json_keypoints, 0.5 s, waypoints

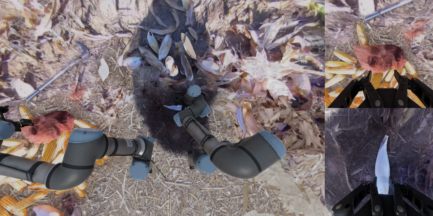R 399 -132 8, -15 8 -99, 97 -16 -16, 42. L 317 860 224, 0 0 -100, 34 -94 0, 74. Camera 214 93 1144, 17 -6 -98, -8 -100 4
{"right": {"points": [417.6, -141.6, 125.8, 369.5, -127.3, 12.6, 429.5, -137.4, 2.6]}, "left": {"points": [317.3, 860.3, 343.7, 333.2, 816.3, 223.6, 300.9, 904.4, 223.7]}}

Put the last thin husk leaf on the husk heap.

{"right": {"points": [417.5, -141.5, 137.7, 389.2, -130.7, 21.1, 409.5, -134.2, 17.7]}, "left": {"points": [317.3, 860.3, 343.9, 333.3, 816.1, 223.8, 300.9, 904.8, 224.0]}}
